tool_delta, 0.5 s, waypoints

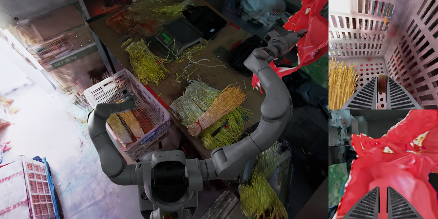R 740 634 780, 83 4 55, 5 -100 -1, 16. L -295 1303 798, -12 76 64, 86 -24 45, 18. Camera 1179, -1 89 46, 100 1 0

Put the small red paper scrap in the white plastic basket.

R501501499500500500498 L351480541531496504482
